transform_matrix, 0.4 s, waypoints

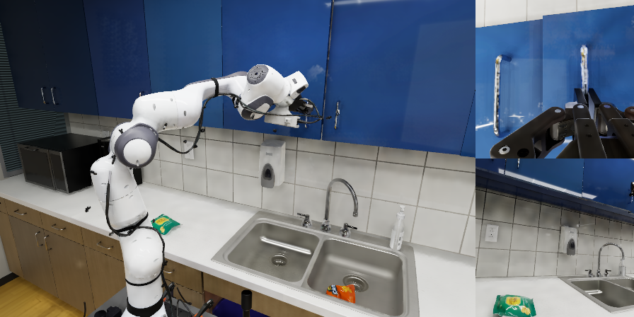R 559 -360 676, 87 -25 -43, 28 96 0, 8. Camera -575 -641 837, 85 44 -29, 46 -89 0
matrix: -0.407 0.276 0.870 0.559 0.122 0.961 -0.248 -0.360 -0.905 0.005 -0.425 0.676; gripper: 0.008

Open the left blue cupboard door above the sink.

matrix: -0.447 0.364 0.817 0.483 0.178 0.931 -0.317 -0.343 -0.876 0.004 -0.482 0.676; gripper: 0.000
